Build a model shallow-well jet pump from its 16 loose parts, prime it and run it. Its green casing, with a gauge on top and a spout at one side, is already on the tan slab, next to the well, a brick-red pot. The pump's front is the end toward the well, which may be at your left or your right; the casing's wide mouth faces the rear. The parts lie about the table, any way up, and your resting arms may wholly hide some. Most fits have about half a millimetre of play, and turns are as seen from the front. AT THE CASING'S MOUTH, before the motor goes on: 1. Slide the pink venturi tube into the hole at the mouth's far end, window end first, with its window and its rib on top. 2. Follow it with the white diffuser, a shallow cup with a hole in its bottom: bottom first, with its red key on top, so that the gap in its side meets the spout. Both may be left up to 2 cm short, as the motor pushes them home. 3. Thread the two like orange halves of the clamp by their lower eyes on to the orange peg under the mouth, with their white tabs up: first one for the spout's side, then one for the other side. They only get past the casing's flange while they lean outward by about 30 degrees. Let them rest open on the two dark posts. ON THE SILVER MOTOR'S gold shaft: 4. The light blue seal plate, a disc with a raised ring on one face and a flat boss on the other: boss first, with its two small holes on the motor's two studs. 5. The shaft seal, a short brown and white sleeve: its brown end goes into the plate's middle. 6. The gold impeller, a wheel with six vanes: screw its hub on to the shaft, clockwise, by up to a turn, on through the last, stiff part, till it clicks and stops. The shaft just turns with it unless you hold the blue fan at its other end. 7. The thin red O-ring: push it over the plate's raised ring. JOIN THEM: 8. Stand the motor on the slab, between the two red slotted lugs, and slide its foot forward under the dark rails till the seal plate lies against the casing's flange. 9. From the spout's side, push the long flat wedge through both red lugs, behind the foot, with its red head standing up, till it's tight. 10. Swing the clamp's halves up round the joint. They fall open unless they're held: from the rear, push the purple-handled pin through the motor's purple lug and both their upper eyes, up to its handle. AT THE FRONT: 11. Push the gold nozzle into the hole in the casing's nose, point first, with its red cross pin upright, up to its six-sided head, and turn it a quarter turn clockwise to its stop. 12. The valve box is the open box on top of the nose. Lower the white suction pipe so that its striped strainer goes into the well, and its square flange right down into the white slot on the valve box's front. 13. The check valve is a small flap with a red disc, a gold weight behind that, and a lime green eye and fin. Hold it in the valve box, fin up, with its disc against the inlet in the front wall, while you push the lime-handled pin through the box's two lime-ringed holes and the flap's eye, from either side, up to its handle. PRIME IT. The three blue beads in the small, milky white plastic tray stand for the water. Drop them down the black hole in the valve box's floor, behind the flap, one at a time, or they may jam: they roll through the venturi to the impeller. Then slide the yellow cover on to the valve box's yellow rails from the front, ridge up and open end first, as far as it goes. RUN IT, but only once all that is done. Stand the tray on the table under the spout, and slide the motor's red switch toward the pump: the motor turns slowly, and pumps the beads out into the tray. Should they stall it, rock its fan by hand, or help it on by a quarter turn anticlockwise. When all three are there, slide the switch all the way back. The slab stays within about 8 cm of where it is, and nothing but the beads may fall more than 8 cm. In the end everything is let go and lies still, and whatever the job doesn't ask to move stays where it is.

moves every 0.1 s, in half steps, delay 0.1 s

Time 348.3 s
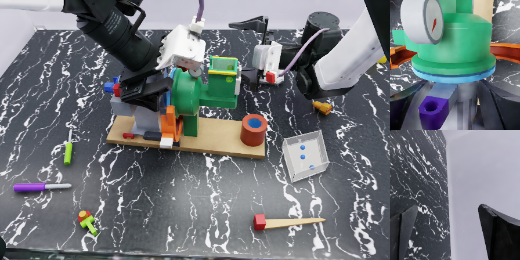C548 R516594401402498520509406534090 L484594357554583514487525404062

L516500499
L514500499496498496490
L514500499
L512500499
L512500499
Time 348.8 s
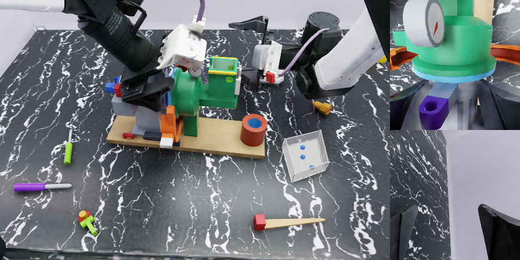C548 R516594401402498520509406534090 L485594357555583515488525404062

L512500499
L512500499
L512500499
L512500499
L512500499
L512498499
L512500499
L512500499
L504500500498500500490
L496502504
L498500504500500502514
L498500504500500500509
L498502504500500502508
L486506499498498506500
L476510498497496510500
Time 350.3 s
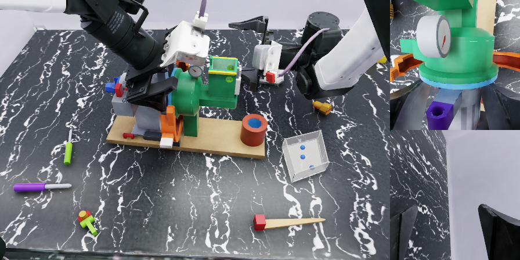C548 R516594401402498520509406534090 L487593358558580515488527404071

L476508500497496512500
L468486497497496512500
L462462495497496512500
L458434493499500512500
L457414491501502512500
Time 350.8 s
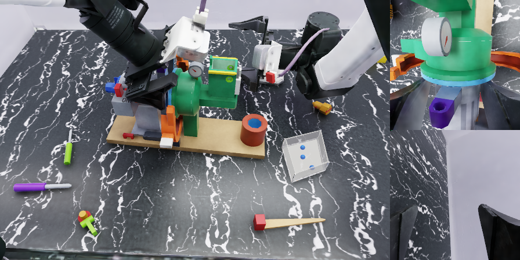C548 R516594401402498520509406534090 L487590357557581512487524404071

L466388479507514517492
L477372466510524521492
L487396437510534529489
L493434413505540539494
L500488398500542546490
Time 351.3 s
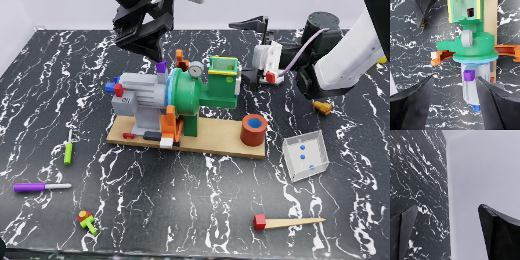C548 R516594401402498520509406534090 L490565357559579516477535409060

L500514400502542550494
L503534408504540550490
L505542416508540549494
L492534445509526539495
L492538451511524537494
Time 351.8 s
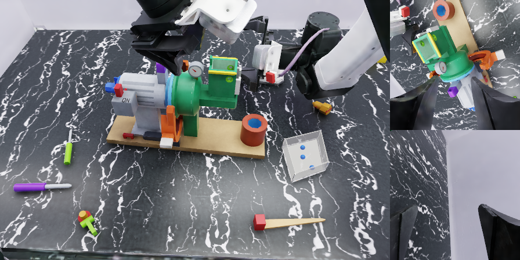C548 R516594401402498520509406534090 L499564339547588504446532422048

L496540454513526535494
L493542459511522535500
L502554450511528537494
L502564450511528539494
L495562459511524537495
